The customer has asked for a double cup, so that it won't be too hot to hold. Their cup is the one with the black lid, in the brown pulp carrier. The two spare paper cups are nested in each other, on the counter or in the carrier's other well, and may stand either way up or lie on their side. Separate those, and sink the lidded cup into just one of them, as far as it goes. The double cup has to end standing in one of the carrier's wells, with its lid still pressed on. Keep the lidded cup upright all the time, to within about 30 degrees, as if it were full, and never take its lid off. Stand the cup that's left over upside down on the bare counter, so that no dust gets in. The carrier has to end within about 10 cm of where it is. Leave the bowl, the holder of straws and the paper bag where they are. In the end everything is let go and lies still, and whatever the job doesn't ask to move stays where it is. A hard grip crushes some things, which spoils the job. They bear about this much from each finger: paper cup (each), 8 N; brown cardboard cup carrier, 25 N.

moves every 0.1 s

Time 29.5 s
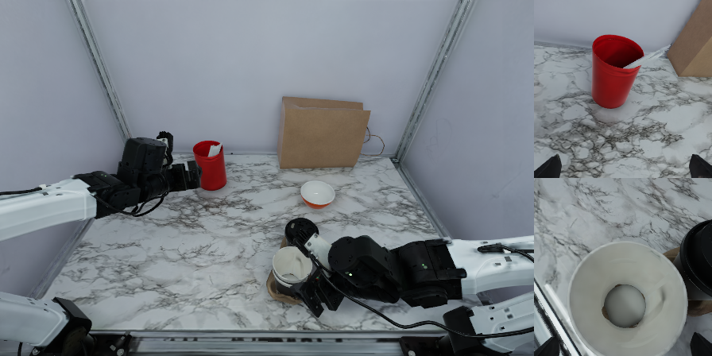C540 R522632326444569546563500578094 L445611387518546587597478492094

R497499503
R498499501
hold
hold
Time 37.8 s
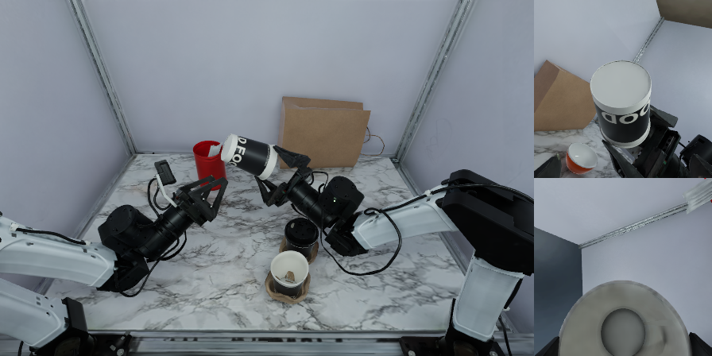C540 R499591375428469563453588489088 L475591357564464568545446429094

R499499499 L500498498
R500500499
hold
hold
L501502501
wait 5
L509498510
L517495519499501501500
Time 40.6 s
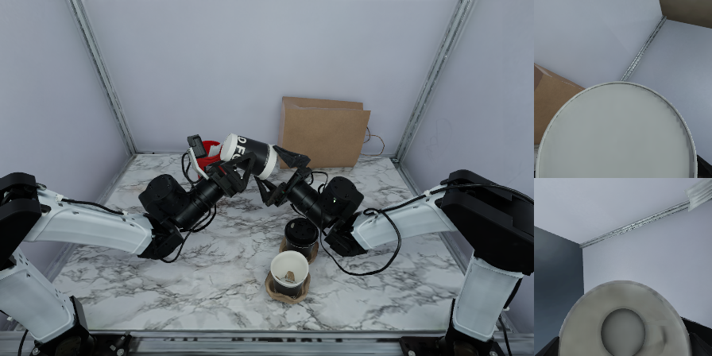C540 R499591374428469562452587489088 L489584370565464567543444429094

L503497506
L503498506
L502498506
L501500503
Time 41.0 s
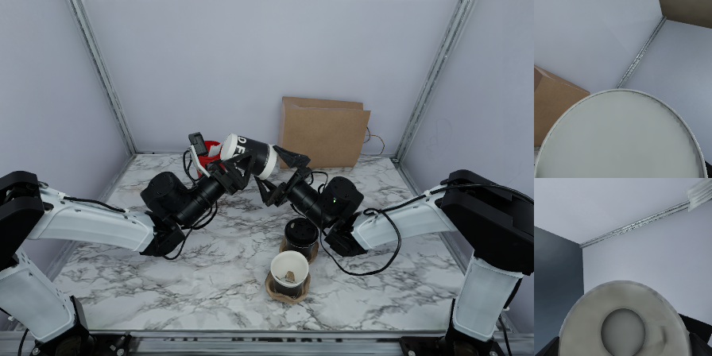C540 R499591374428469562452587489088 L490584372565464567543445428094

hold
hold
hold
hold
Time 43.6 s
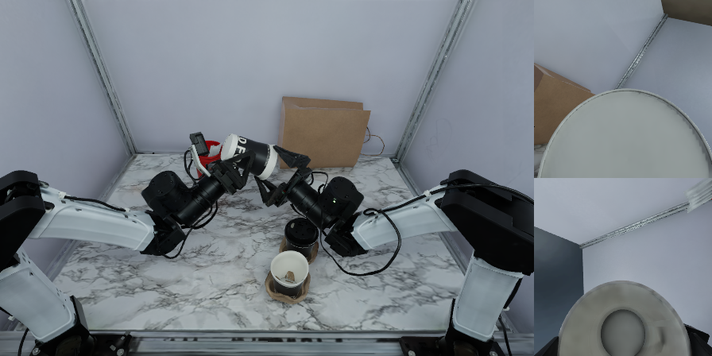C540 R499591374428469563453587489091 L490584372566465567543445429070

R500500501500500500505
hold
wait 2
R507501494
R514505488
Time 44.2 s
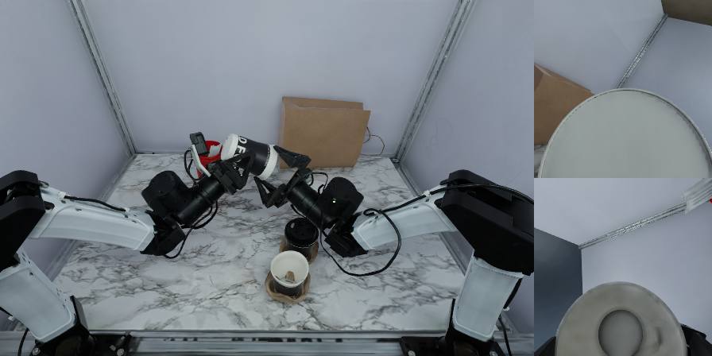C540 R499593374428470563454588488093 L490584372566466567543445429070

R524508479
R531505472502500501500 L499497499
R531496471504500503500 L499497499
R529485477511500498500 L498507500501500504500
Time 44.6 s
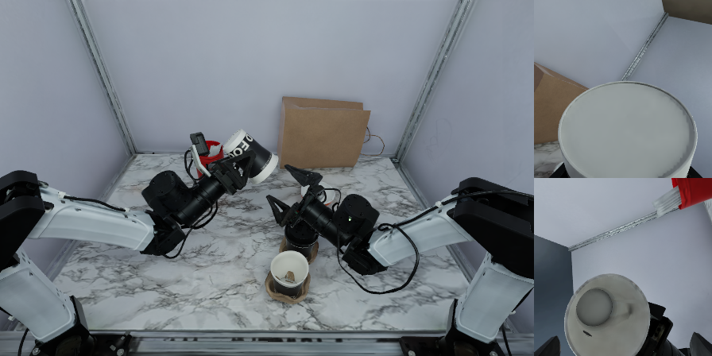C540 R507601367426476563459590485093 L490584372566466567544445429069

R525478485516499493500 L497517500500500509500
R521475492521499487500 L496532501499501518500
R517477497522498483500 L494548503496501525500
R513485502522498479500 L494563504494501531500
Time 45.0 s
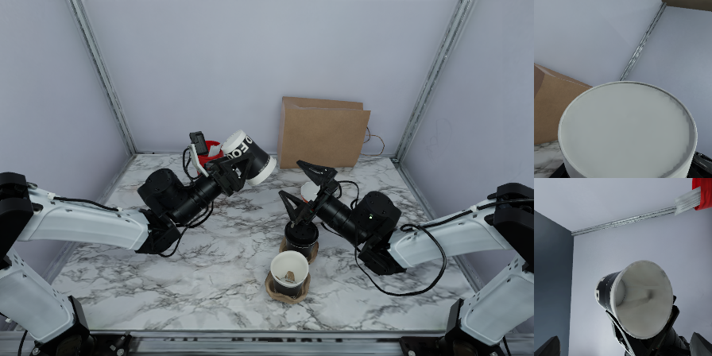C540 R514594364423473558466594499093 L489586372570471565548452427069

R509493501520497476500 L496572504493501534500
R507496501520497474500 L497577503492501535500
R507495500520497474500 L495579503492501536500
R508491501521497475500 L493578502492501536500
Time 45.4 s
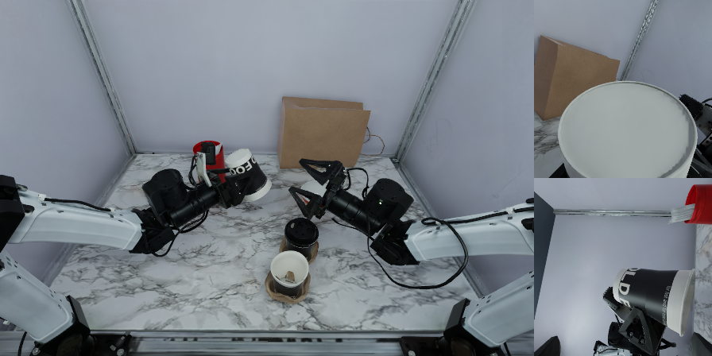C540 R517594365417482553488598514093 L488601373575494565559464428069

R508488502522497476500 L491577501492501535500
R508485503522496477500 L490576500492501535500
R508485503522496476500 L488575500492501535500
R508487502523496476500 L488575501493500535500
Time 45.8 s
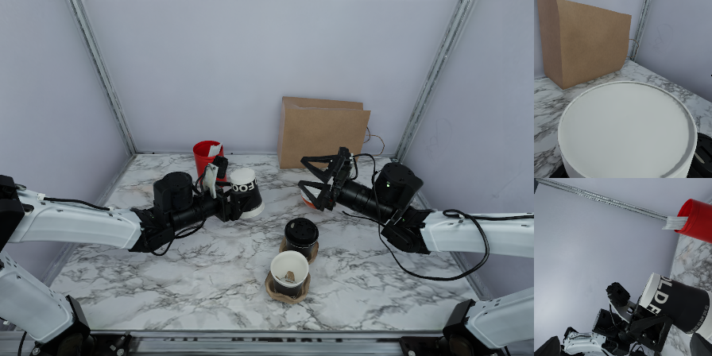C540 R520592366413491549506596528093 L487614373575515564566478428069

R509489501523496476500 L487573502493500535500
R511495499523495477500 L489573503493500532500
R512498499523495478500 L489571504494499529500
R514503498524494479500 L490563503495499522500
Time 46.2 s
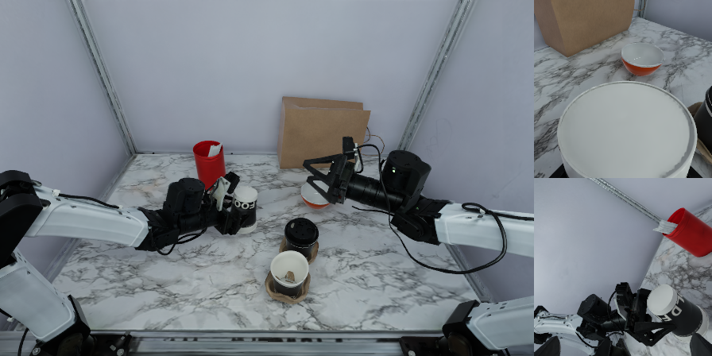C540 R523593366411503545526584547093 L485632373569539561568494427069

R515505496525493480500 L491554502496498515500
R516510494527492481500 L493545502498498509500
R517516491528490483500 L494541501499498506500
R518527488527489484500 L494532500499498504500
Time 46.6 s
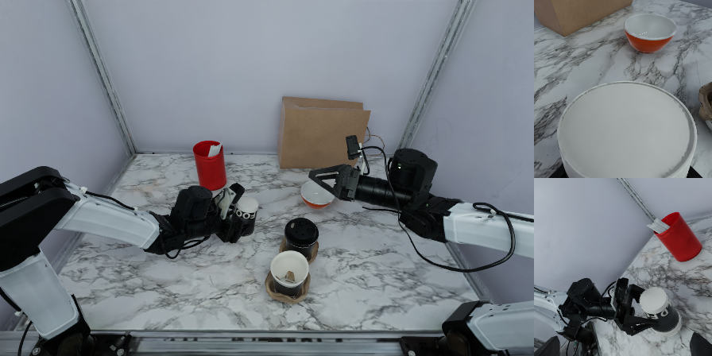C540 R528597366409509540536567565093 L485642374566546560568498427069

R519537486526488485500 L492526499499498503500
R514527488521489489500 L492518499499498503500
R513522488523489492500 L493516499499498503500
R512521488524488494500 L492519497498498504500
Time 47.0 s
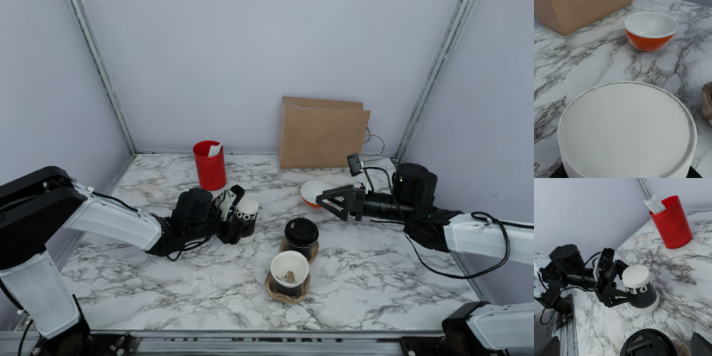C540 R533609362407515533536552577093 L485642374566545561568499427069

R513523489522489495500 L492520497498498504500
R514529489522489494500 L492519498498498503500
R514528489523488494500 L495514498498498503500
R513524489523488494500 L497508499
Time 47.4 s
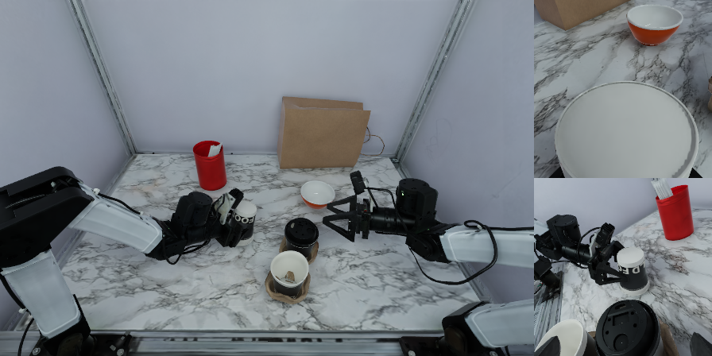C540 R538620359406518528532538586093 L484645374564545562569500428069

R513527489523488494500 L497508498498499502500
R512525489523488494500 L497507499498499502500
R512527489522488494500 L497507498
R509517491517491496500 L498507498
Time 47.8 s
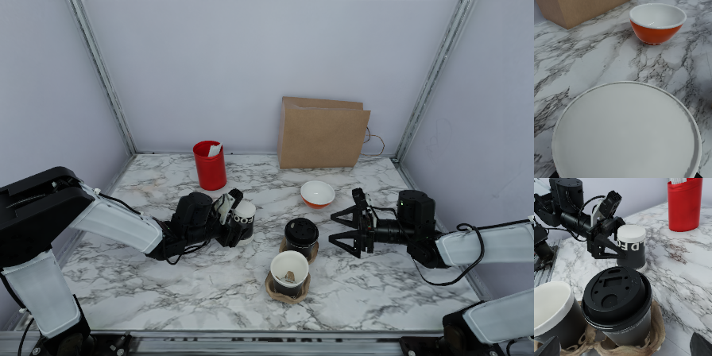C540 R542630356405521522527523594093 L483646374564546562570500429069

R507512492516491497500 L498506498
R507510493514492498500 L498505498
R508512494513493498500 L499503498
R508514494510494498500 L500502498
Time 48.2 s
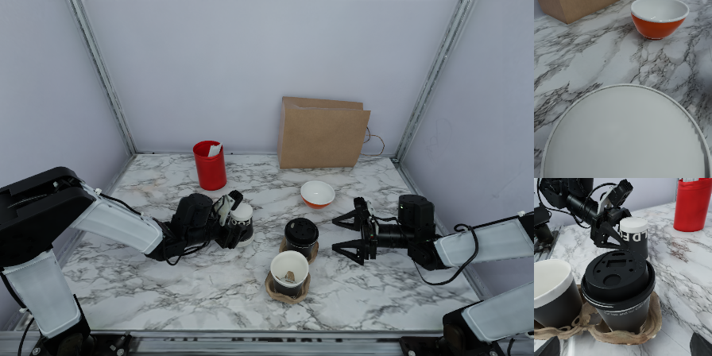C540 R544634354404522519522513597093 L483647374563548562570500429069

R506510495509494499500 L500500499
R505508496509495499500
R505507496508495499500 L501497500
R505507495507495499500 L501497501
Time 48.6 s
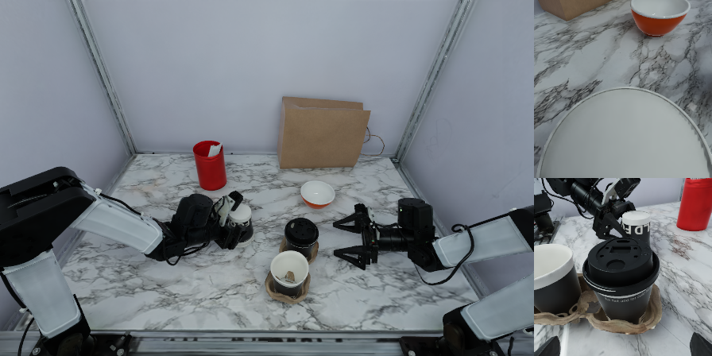C540 R545637354404522517519506598093 L482648374562548562570500429069

R505508495506496499500 L501497501
R504507495504496500500 L501497501
R504506496502497500500 L501497501
R503503497 L501497501
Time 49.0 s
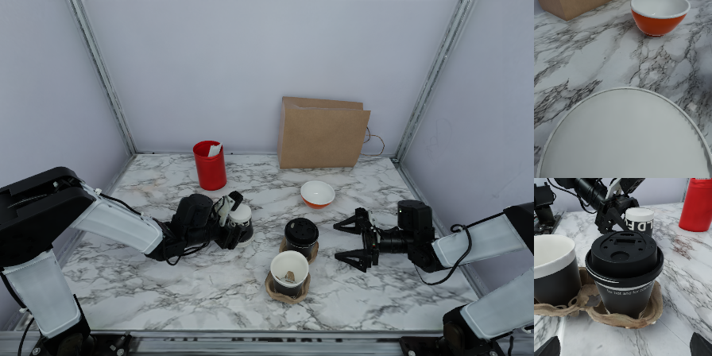C540 R546639353404523516517503598093 L482648374562548562570500429069

R503501498 L501497501
R502501498 L501497501
R502500498 L501497501
R502501498 L501497501
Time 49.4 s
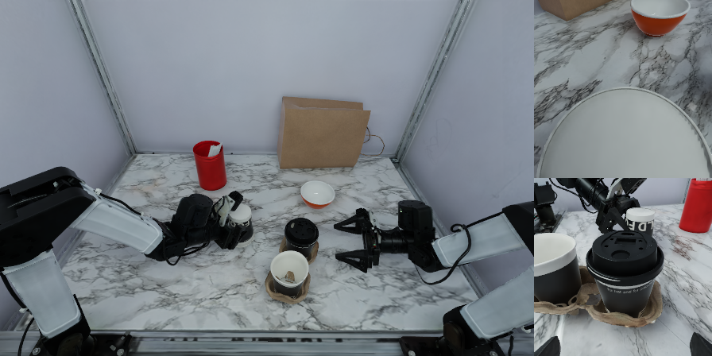C540 R546639353404522516516502599093 L482648374562548562570500429069

R501500498 L501497501
L501497501
L501497501
L501497501
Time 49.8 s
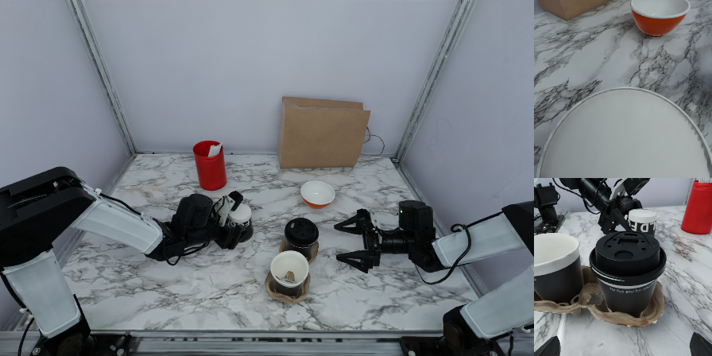C540 R546639352403522514515501599093 L482648374562548562570500429069

L501497501
L501498501
L501498501
L501498501500500499524
L501498501500500499524
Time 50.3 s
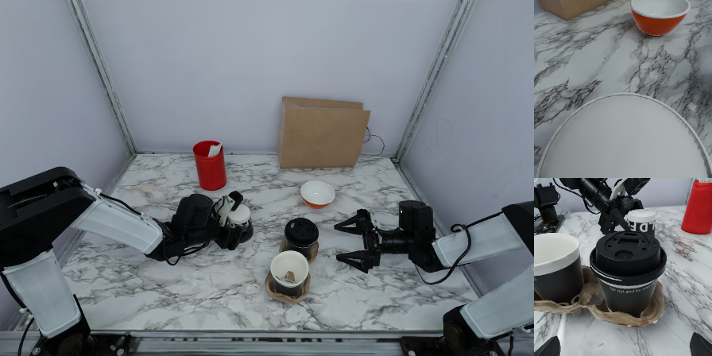C540 R546639352403522514515501599093 L482648374562548562570500429084

L501498500500500499517
L501498500
L501498500
L501498501
R487504504 L494492494
R474507507 L487488487
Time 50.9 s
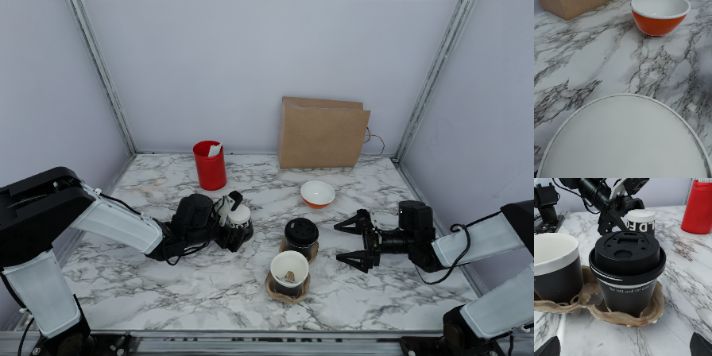C540 R545640353404522514515502599093 L482647374562548562570500429092

R464509510 L478481478
R462504513 L474481474
R467495520506504501500 L475486474
R472489523508505502500 L479495478498501503500
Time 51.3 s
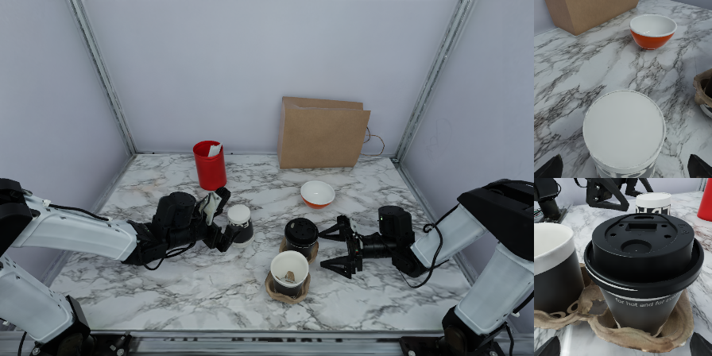C540 R537646351404525510512507599093 L477638368564544563570500429092

R475488520507505502500 L485507484496501504500
R478490516505504502500 L489513490496501505500
R479492514504503502500 L493514493496501504500
R481492513504503502500 L495513494497501504500
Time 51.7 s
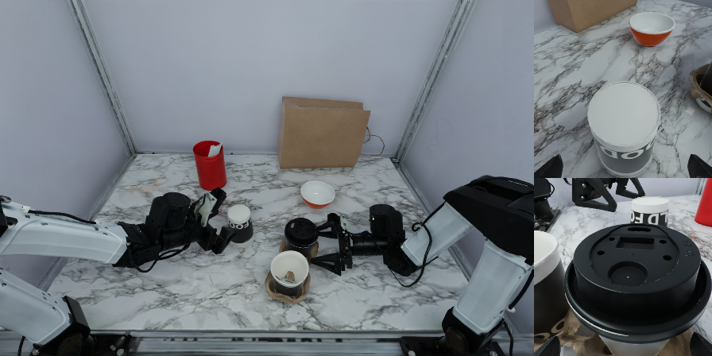C540 R531646354404525512514505599093 L475637366564545563570500429092

R483492512504503502500 L495511494497501503500
R484491511505502502500 L496511494498501503500
R484491511505502503500 L496509495498501502500
R483491511504502503500 L498505497
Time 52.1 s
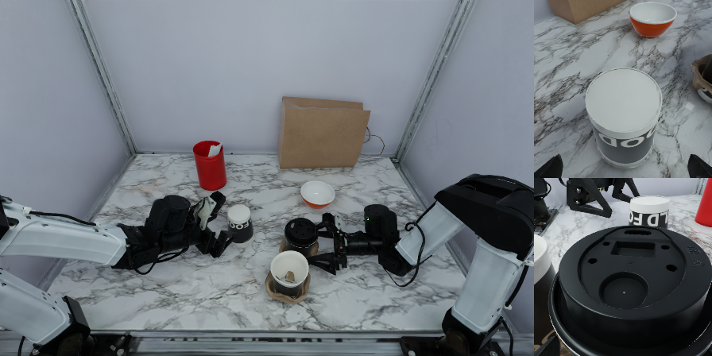C540 R528647355404525513514504599093 L473640364563548562570500429092

R486491510504502503500
R488489509504502502500
R491488509505502502500
R491488509504502502500
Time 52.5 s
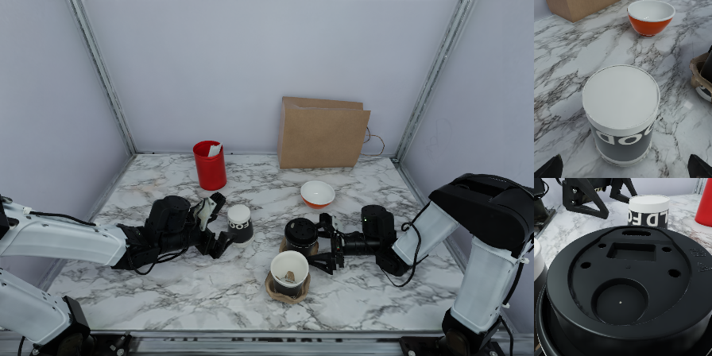C540 R527647355404525513515504599093 L473640364563548561570499428092

R492488508504501502500
R492488508504501502500
R493490506504501502500
R496493503
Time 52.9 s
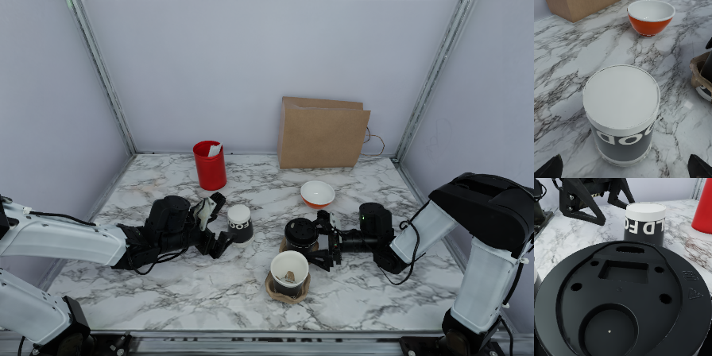C540 R525646357404524515516502599093 L473640364563548561570500428092

R498495501
R500496501
R500496501
R500496501
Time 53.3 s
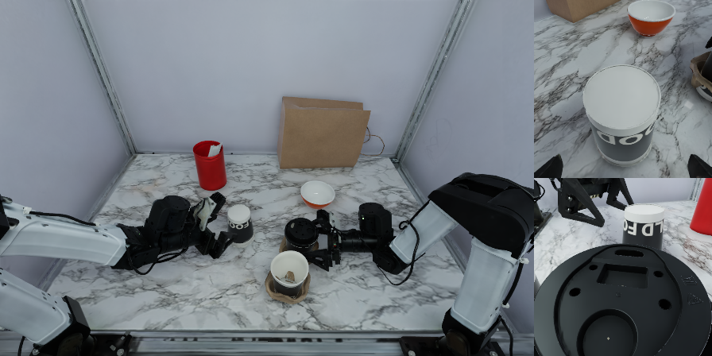C540 R525645357404524515516502599093 L473640364563548561570500428092

R500497500
R500497500
hold
hold
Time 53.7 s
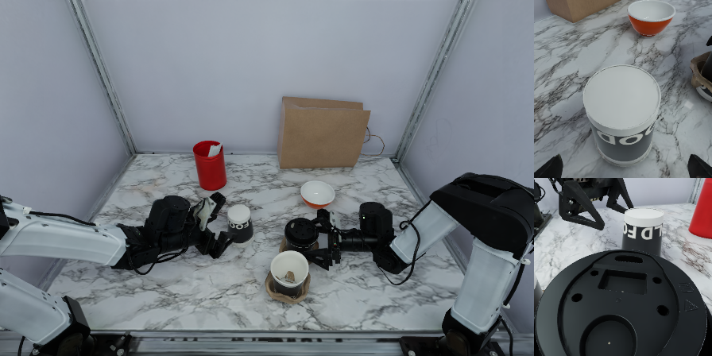C540 R525644357404523516516501599093 L473640364563548561570500428092

hold
hold
hold
R500501500499500500481
R500501500499500500481
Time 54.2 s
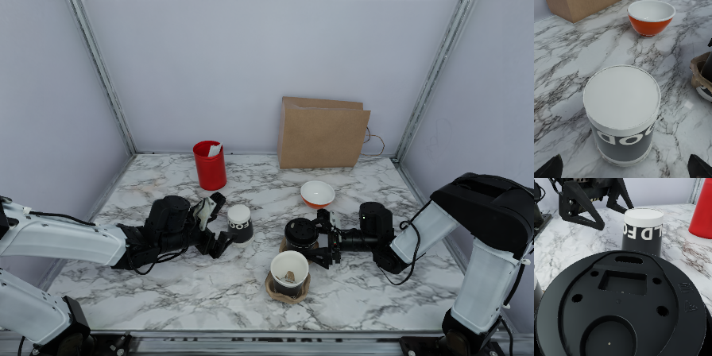C540 R525644357404523516516501599087 L473640364563548561570500428092

R500501500499500500487
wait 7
R500492500
R500483500
R500465500
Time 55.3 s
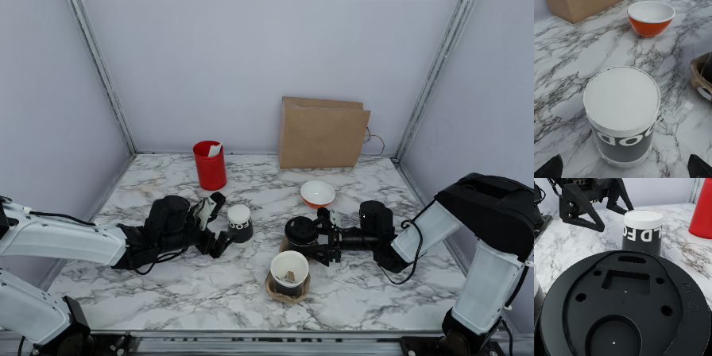C540 R525642358404523516516501599076 L473640364563548561570500428092

R500451500
R501445499
R502449497496499498500
R501457494493499495500
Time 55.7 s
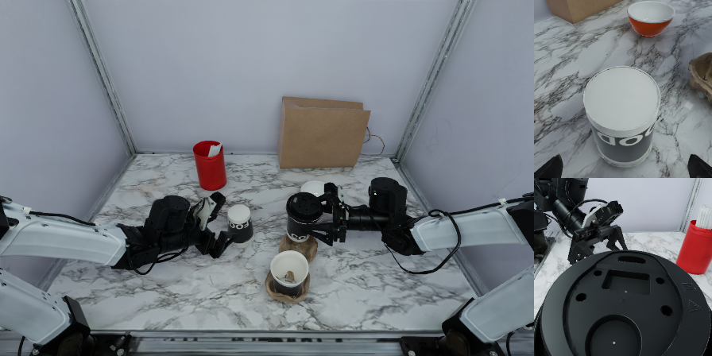C540 R524619359403517517517494598076 L473640364563548561570500428092

R500461491491498494500
R497460482491497494500
R494458474492495495500
R488463460492493495500
